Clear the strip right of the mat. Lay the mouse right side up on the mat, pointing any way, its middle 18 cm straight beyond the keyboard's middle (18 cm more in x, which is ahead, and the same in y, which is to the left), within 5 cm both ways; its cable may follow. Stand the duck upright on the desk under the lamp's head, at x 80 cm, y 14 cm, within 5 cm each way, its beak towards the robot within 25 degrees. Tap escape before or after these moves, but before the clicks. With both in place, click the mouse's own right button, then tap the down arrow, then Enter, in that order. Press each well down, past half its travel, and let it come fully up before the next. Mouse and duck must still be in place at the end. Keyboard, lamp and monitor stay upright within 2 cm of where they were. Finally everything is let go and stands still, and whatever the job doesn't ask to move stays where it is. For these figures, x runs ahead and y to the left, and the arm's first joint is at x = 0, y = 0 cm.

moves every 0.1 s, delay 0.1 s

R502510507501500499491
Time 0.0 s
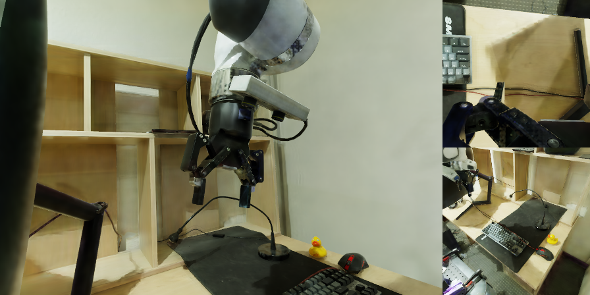C496 R502524332484598486420479444088e601420271

R504519514501501498491
R506530522503501497478
R508538530504501496485
R509542533504501496488
R509543534504501496481
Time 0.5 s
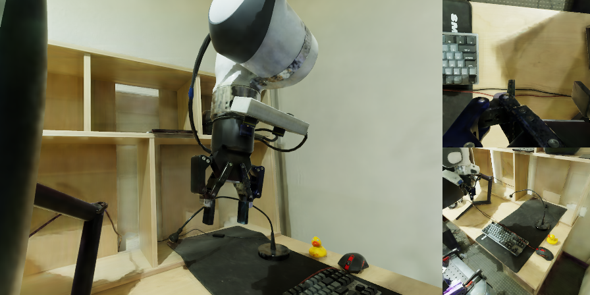C496 R503531337487598488419483444064e598420274

R508542534504500496483
R508541534504500496487
R506530526503500497500
R505530526503500497484
R505530528503500497483
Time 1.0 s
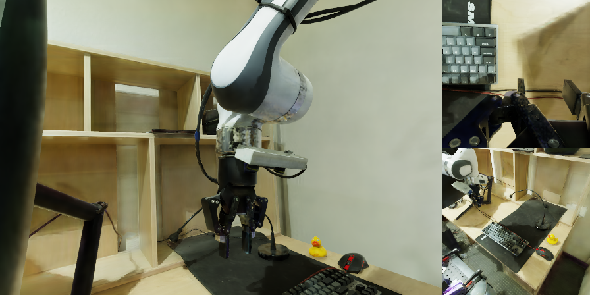C496 R507546347492599492417488445045e590422283

R505534532504500497487
R503527528503500498500
R502529529503501497484
R502531531503501497483
R503535534504501496486
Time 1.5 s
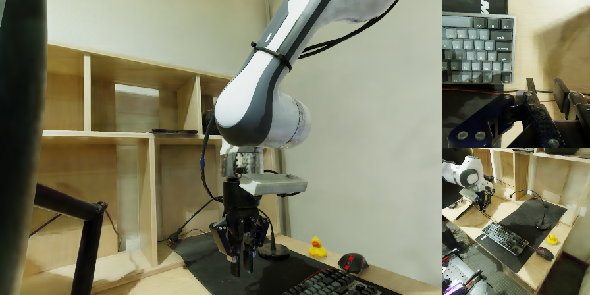C496 R510557354495600495417493445022e584424291

R502528528503501497500
R501532527503502497488
R501535527503502498488
R501537527504502497491
R500529522503502498500
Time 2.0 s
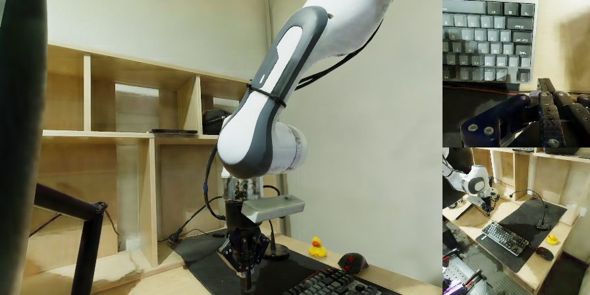C496 R512569362498600498417497445001e578429299

R499527517502502498500
R497524513
R497522511
R497518510
R497516509
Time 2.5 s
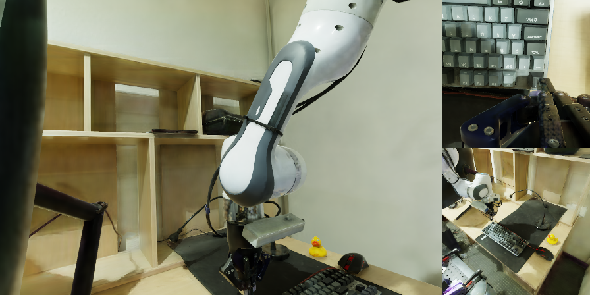C496 R513579365500600498416499445001e573434305

R497513509
R497512508
R497511508
R497511507
R497510507
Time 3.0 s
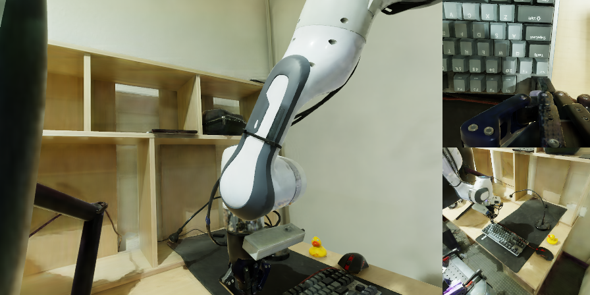C496 R513584366500600498416499445001e571436308

R497509507
R498506507
R498505507
R498505507
R498505507
R498505507
R498505507
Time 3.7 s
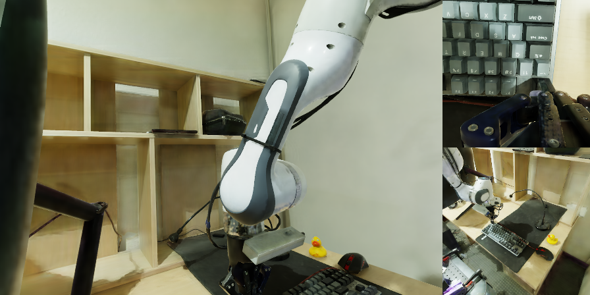C496 R513586366500600498416499445001e570437309

R498505506
R499505504
R499505503
R500505502
R500505501
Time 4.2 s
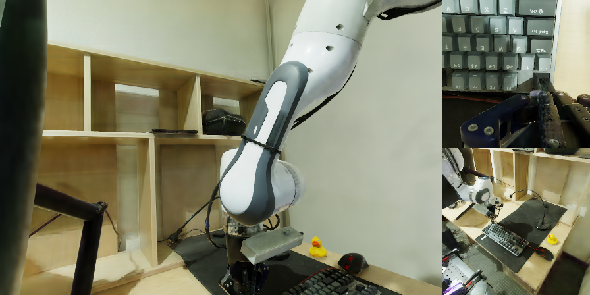C496 R512586367500600500416500446001e570437309

R500505500
R501505499
R501505499
R501505499
R501505499
R501505499
R501505499
R501500499500501500499
R501495499501502500499
R501486499501504500499
R501478498501506499499
R507469502502508500499
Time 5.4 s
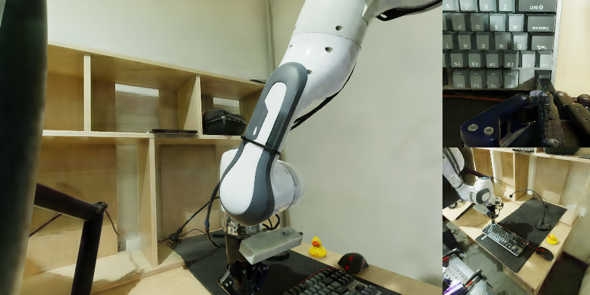C496 R512586368500600500414500448001e570437309

R514460505502509500499
R524457513503511499514
R533457517502512499509
R537461517502513499506
R539469518501513499513
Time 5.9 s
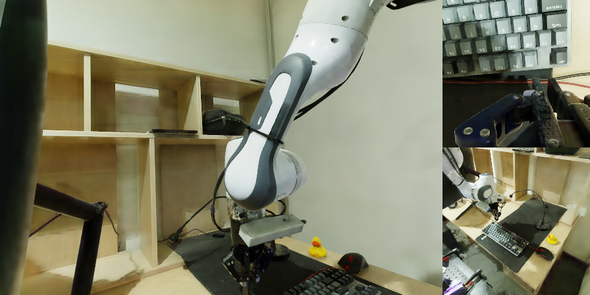C496 R516578377500600505408502460012e572435307

R539476519501513499514
R539480521501513499515
R539483523501513499522
R537483525501513500515
R534482528502513500513
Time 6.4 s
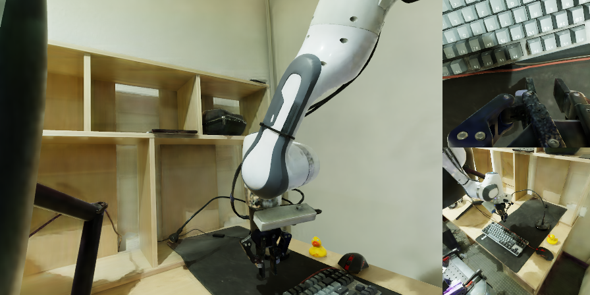C496 R530575388502600509403504476032e576434308

R532483530502513501518
R531485531502513501514
R531487532502513501511
R530490533502513500514
R530491534502513500512
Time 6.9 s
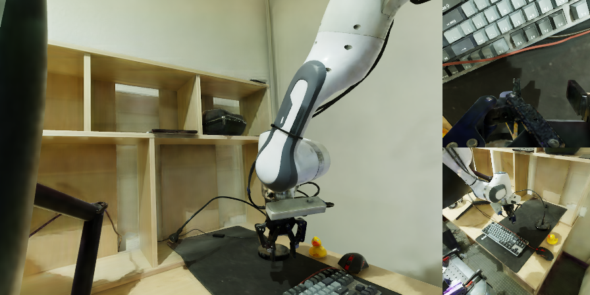C496 R543572401504599513400505493056e579434310

R529492535501513501509
R529493535501513501509
R529493535501513501509
R528493535501514501506
R527493534501514502506
